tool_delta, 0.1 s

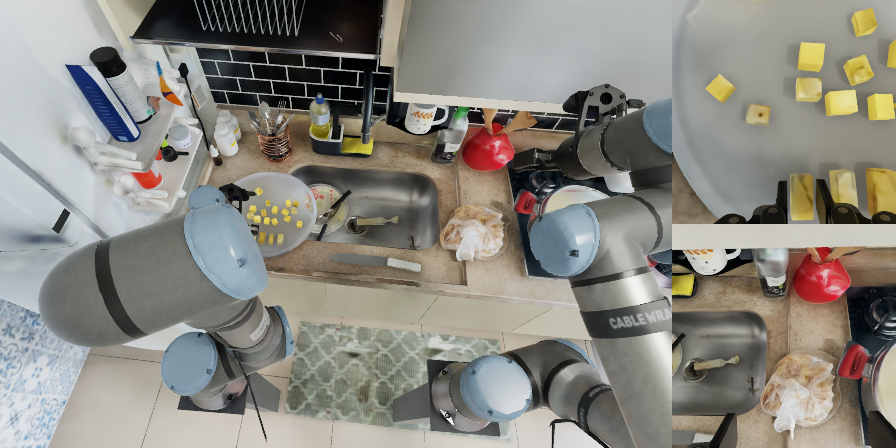R 407 539 447, 3 87 50, 100 2 -8, 88. L -274 942 515, 2 97 25, 100 0 -7, 23. Camera 970, 1 86 51, 100 -1 0

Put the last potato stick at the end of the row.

R500500500500500500501 L504500484500500500504
